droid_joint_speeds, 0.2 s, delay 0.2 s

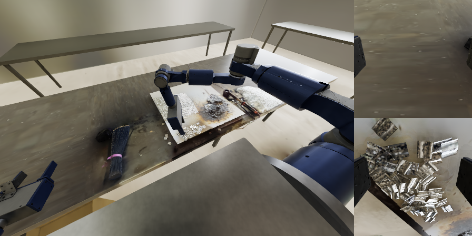R joints -6 85 1 -65 83 106 -5, 442 -216 67, -14 -26 -96, 90 -44 -1, 75. L joints -71 -12 166 -153 76 83 -104, 450 398 135, 93 0 -36, -1 -100 -1, 86. Torso joints 557. Base. Head -25 50. Camera 114 -28 594, 58 -28 -76, -42 -91 0

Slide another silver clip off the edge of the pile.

[0.00, -0.12, 0.06, -0.14, 0.01, -0.16, 0.05, 0.00, 0.00, 0.00, 0.00, 0.00, 0.00, 0.00, 0.00, 0.00, 0.000, 0.000, 0.000, 0.00, 0.00, 0.00]
